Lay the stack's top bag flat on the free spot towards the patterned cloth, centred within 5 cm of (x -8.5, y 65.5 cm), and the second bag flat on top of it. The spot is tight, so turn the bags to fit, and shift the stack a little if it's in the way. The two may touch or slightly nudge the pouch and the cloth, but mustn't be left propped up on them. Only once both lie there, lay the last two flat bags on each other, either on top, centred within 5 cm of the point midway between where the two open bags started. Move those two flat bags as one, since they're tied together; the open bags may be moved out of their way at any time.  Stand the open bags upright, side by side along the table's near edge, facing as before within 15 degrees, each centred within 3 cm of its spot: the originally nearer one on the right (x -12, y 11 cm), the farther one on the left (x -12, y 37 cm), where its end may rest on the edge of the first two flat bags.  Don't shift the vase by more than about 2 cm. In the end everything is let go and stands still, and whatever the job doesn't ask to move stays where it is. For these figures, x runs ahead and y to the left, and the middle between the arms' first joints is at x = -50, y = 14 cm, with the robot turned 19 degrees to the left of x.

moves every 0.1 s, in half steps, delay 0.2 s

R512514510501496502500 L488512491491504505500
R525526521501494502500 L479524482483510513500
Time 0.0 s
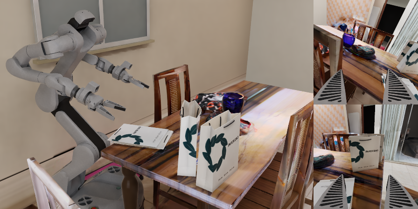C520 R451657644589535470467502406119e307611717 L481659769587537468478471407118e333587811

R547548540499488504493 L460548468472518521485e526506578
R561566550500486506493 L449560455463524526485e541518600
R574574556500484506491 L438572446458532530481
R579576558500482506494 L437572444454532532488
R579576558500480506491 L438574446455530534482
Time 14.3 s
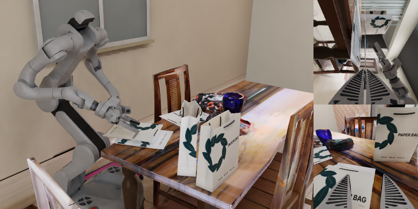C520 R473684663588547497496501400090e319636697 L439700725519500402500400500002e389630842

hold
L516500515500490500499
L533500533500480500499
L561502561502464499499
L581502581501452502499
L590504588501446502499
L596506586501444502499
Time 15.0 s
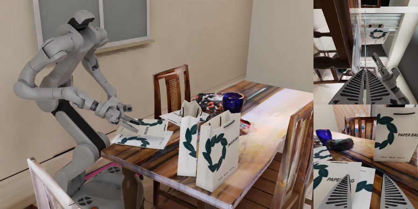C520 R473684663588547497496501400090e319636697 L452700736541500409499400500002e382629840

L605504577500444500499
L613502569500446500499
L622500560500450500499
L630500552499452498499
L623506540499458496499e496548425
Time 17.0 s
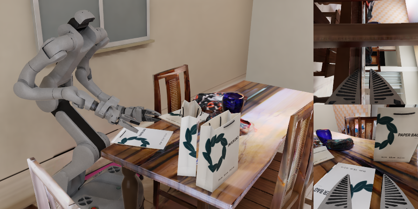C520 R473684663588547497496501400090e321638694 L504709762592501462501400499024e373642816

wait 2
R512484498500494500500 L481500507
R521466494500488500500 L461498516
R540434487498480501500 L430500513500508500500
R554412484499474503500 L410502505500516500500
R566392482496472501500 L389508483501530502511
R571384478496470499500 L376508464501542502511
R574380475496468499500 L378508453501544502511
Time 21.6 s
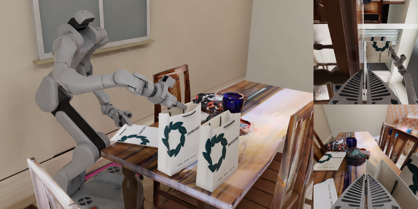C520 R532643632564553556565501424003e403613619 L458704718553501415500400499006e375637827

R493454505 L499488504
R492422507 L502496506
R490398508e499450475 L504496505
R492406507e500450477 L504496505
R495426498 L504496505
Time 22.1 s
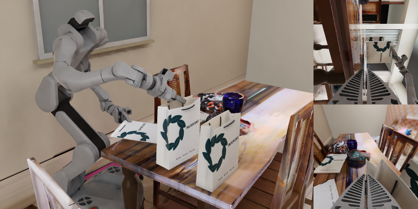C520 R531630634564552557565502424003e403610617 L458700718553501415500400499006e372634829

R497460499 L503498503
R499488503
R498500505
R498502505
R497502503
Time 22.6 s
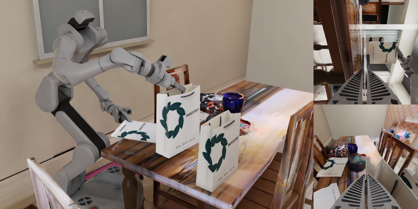C520 R530621634565552556565501424003e403604615 L458700718553501415500400499006e372634829

R499502503
hold
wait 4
L508496482500504500495
L517492464501508502495
L528482432503514501495
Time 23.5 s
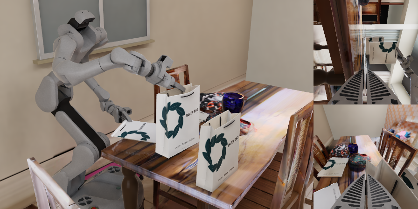C520 R530621634564553556565501424003e403604615 L459700717553501415500400499006e374635828

L535476408504518501495
L544472394504518501495
L548474387503518501495
L553478383503514501495
L555484384504510501495
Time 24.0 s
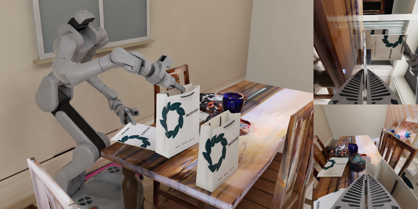C520 R530621634564553556565501424003e403604615 L468696696540506409502400494006e384643823

L555490384504508501495
L555492382503506501495
L555494382503506501495
L555496382504504501495
L551498390504504499495e562520409
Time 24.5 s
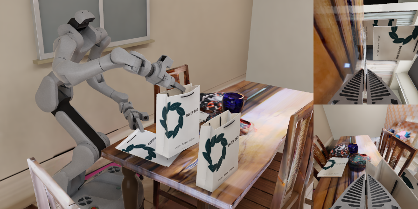C520 R530621634564553556565501424003e403604615 L481696667534511407504401490006e400653807

L549496395504504499495
L535496417
L526494437502502499495
L514500469502502499540
L504498488502502499540
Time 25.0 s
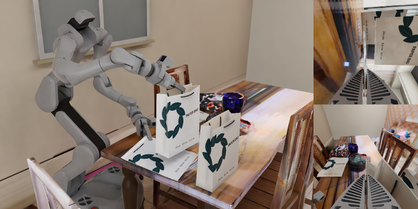C520 R530621634564553556565501424003e403604615 L492696645531513406505401488011e413656790

L497510497511502502533
L494518500521500505511
L495522504532500512500
L491530505543500514500
L487514517534500511500
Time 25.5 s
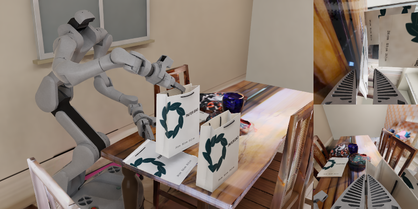C520 R530621634564553556565501424003e403604615 L492701645530529409509404472049e413656788

L484504531522500509500e493500511
L478504557512500504500e484502544
L477502577
L475506571
L474508556
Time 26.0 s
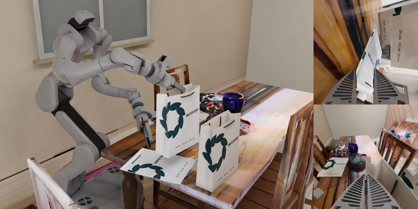C520 R530621634564553556565501424003e403604615 L489702655528546416514411456049e409656789

L481506530
L489506510
L494504502
L496504501
L496504501
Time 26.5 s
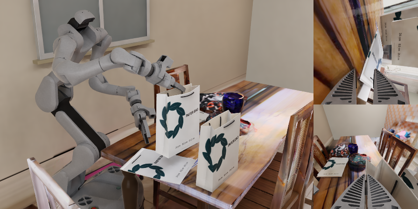C520 R530621634564553556565501424003e403604615 L486702662528547416514412455049e404656796

L496502501
hold
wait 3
R481504511500496500498 L498494518496502499500
R461506523500492500498 L496486536490504497500
R432514540500486500498 L495478568485506495500
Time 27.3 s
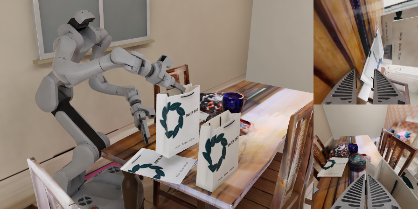C520 R529621635564553557566501425003e400604614 L485702663527546416514411456049e403655799

R407522555501482502498 L489470591481508494500
R392532561499480503498 L482474609485506495500
R385534564499480503498 L478476615488502496500
R382538562499480503498 L472478617490496497500
R382540562499480504498 L469482618495492498500
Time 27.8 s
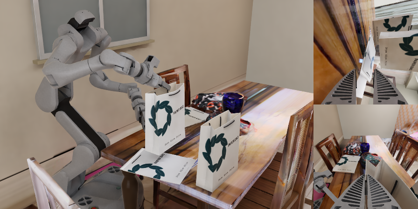C520 R504624651553552567578501437003e382602611 L484692690527531409508405470049e396648818

R383542564499478504498 L466482617496490499500
R383542564499478504498e414476508 L466482617496490501500
R380544563498480505498e429524522 L464484616498490501500
R362558578501476508498e432572536 L465482615498490501500
R346566586504474511498e429588543 L467484608496490501500
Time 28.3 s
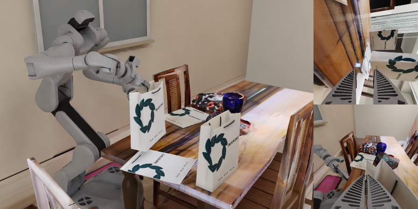C520 R483626664544552573586498450003e363600611 L479687717536527411509404474049e382636832

R352562584507478512498e427578544 L470486603496490501500
R394548565507484508498 L475492577498492501500
R425536547504488505498 L479496554
R457528527501494502498 L489500528
R475528513500496500498e473496508 L495504510
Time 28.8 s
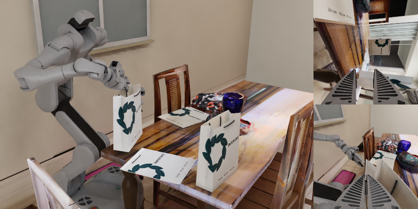C520 R454637681527553581594504466003e350612618 L474682740542524413510403478049e370623839

R489532504e475488503 L499502503
R492538503
R496524501500500500538
R497510499500500500538
R499504498500500500525e493488498
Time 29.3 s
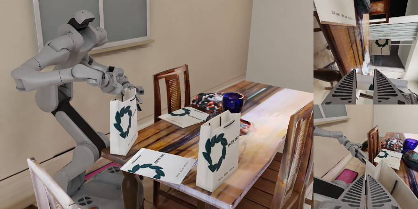C520 R450643683526552581595504468015e346612620 L473682741542525413511403478049e369622840

R501504497500500500505e495488498
hold
hold
hold
hold
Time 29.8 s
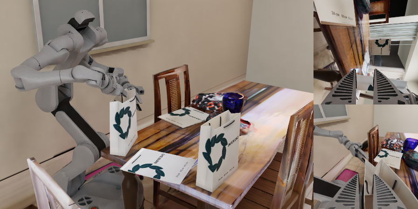C520 R450644683526552581594504468039e345611620 L473682741542525413511403478049e369622840

hold
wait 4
R500478500
R500456500
R503438497500502500500
R510428492
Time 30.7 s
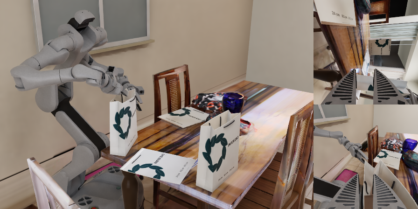C520 R451640683526552581594504467039e346610619 L473682741542525413511403478049e369622840

R537450467500510500506
R565472440498518501506
R584490422498524501508
R592498415498526501506
R597498411497526499508
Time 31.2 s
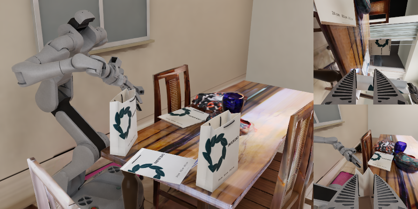C520 R462629672535552578590504457045e352604615 L473682741542525413511403478049e369622840

R597494411497526499506
R599494408497526499508
R599494408497526497506e550496484
R613466401495528491508
R620458398497530491506
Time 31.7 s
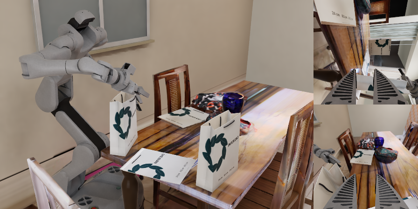C520 R486635650551554567576507436057e363600611 L473682741542525413511403478049e369622840

R626456392497530491508e597562503
R624454403497528491506e606562510
R610470423502526495508
R603480422503526497506
R602482418501526496508
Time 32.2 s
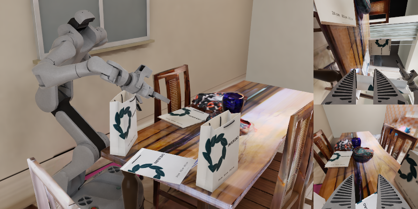C520 R511632627566554551560503420067e380607612 L473682741542525413511403478049e369622840

R602484418501526496506
R601486420501526497508
R603486420499526498506
R603484420499526498508
R601484420501524497506
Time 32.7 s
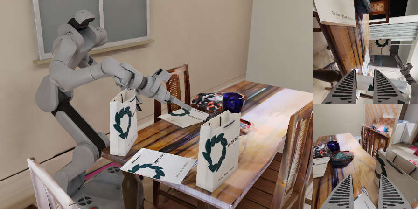C520 R536632604577554533539502408078e401607616 L473682741542525413511403478049e369622840

R597484426501524497507
R596482431501522496505
R576482451499516496505
R557480469499512498500
R532484488
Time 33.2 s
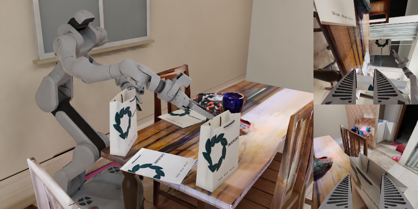C520 R557632584583553517519501402087e423598624 L473682741542525413511403478049e369622840

R515484505
R504494505
hold
hold
hold
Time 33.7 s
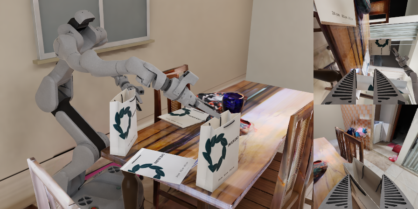C520 R561630582584553515516501401088e430593629 L473682741542525413511403478049e369622840

R500516500
R498530501
R498548505
R498556507
R497550503
R498542505
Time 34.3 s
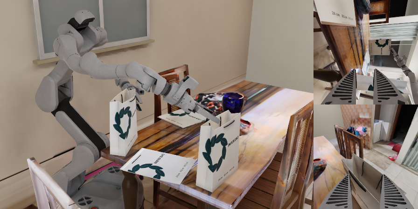C520 R560640582583553514516501401088e429597629 L473682741542525413511403478049e369622840

R499522504501500497460
R498516505502498499460
R498506501500500500460e503498503
R499502503501500502460
R500506506501498502466
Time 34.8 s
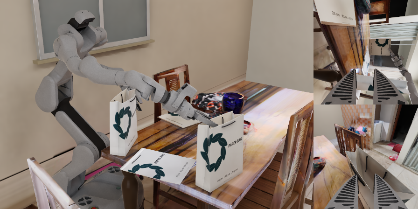C520 R560643582584552514516500401035e428600630 L473682741542525413511403478049e369622840

R501502504500500500492
R501498504e497502497
hold
R499482496
R499462498
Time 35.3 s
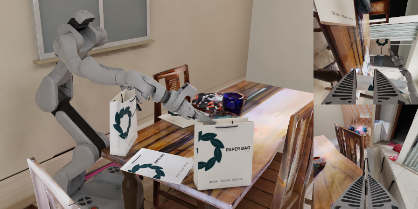C520 R560643583584552514516501401003e428600630 L473682741542525413511403478049e369622840

R502444499
R502440499
R501460497
R501480497
R502492499
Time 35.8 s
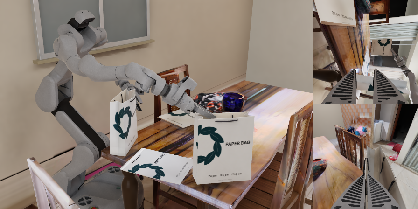C520 R560635583584553514516501401003e428597628 L473682741542525413511403478049e369622840

R500494500
R500492500
R501494497
hold
R503496501
